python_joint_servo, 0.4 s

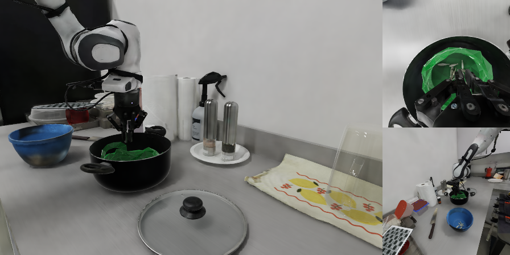R joints 7 31 -3 -116 10 147 95, 604 58 112, 1 11 -99, 99 -16 0, 12. Camera 239 -596 368, 68 68 -29, 71 -70 2
arm.servo_j([0.119, 0.547, -0.050, -2.019, 0.179, 2.573, 1.665])
arm.gripper.move(0.012)

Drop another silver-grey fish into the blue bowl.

arm.servo_j([0.101, 0.599, -0.052, -1.961, 0.186, 2.565, 1.655])
arm.gripper.move(0.013)
